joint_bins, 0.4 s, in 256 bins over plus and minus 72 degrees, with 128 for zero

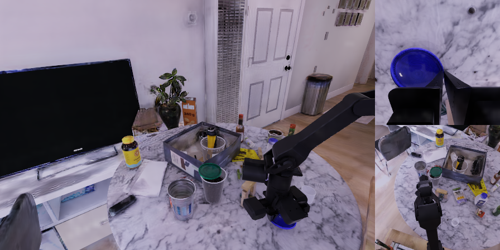R joints 29 114 62 -38 0 -122, 285 160 52, 0 1 -100, 48 88 1, 1. Camera 171 609 582, 66 -62 -43, -70 -71 -5

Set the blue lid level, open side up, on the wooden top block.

128 118 138 108 129 111 0
